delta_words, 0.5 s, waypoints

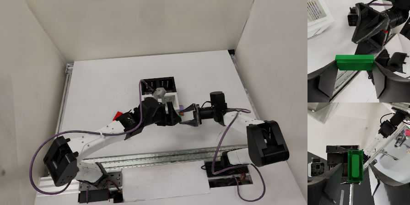R 113 794 413, -97 23 1, 13 59 -80, 46. L 72 764 394, 71 49 51, 69 -63 -36, 63. Camera 966, -2 85 53, 100 2 0

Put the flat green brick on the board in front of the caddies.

R right 61 down 25 away 45 tipnear 7 cw 8 tipright 23 open 7 L left 28 down 39 near 13 tipaway 1 cw 26 tipleft 26 close 10
